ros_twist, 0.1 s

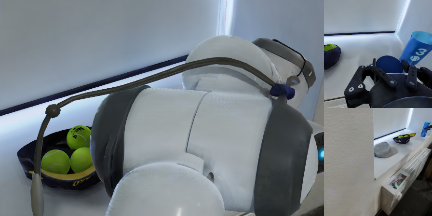R 671 -438 150, 87 -1 -49, -1 -100 0, 77. Camera -123 -2 919, 73 -24 -64, -32 -95 0

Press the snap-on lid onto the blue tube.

twist: {linear: {x: -0.050, y: -0.196, z: 0.123}, angular: {x: -0.03, y: -0.01, z: -0.15}}
gripper: {position: 0.037}
